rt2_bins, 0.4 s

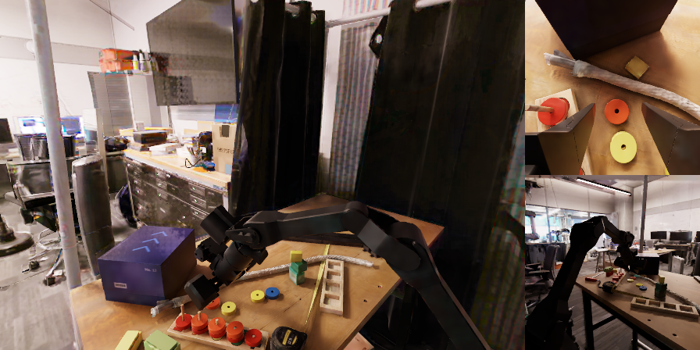R 565 69 51, 59 -1 -81, 0 -100 0, 53. Camera 158 447 480, 54 -80 -25, -83 -56 -1

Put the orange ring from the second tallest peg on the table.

0 129 128 139 128 128 128 97
